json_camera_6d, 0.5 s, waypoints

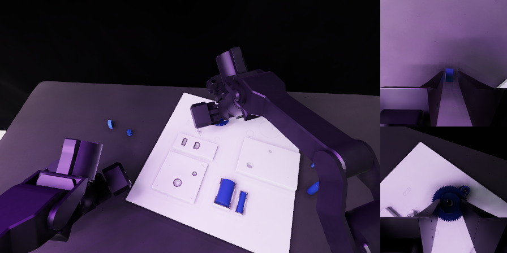R 87 -36 629, -14 12 98, 96 -24 16, 31. L -233 157 506, -24 19 95, 85 -43 30, 23. Camera 540, 0 -58 -82
{"right": {"position": [0.087, -0.036, 0.629], "rotation": [-0.251, -0.965, 0.080, 0.958, -0.236, 0.162], "gripper": 0.031}, "left": {"position": [-0.233, 0.157, 0.506], "rotation": [-0.471, -0.880, 0.057, 0.848, -0.434, 0.303], "gripper": 0.023}}

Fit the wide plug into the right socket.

{"right": {"position": [0.087, -0.029, 0.638], "rotation": [-0.252, -0.964, 0.081, 0.958, -0.236, 0.164], "gripper": 0.027}, "left": {"position": [-0.233, 0.162, 0.512], "rotation": [-0.473, -0.879, 0.056, 0.847, -0.436, 0.305], "gripper": 0.024}}
